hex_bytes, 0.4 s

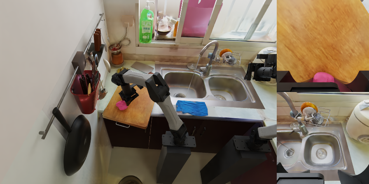R 703 721 732, 8 65 76, 100 -2 -9, 73. L -92 910 693, 16 98 10, 56 -1 -83, 52. Camera 963, 0 75 66, 100 0 0

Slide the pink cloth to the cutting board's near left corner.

8008008008008008000327837F87D88008008004B8
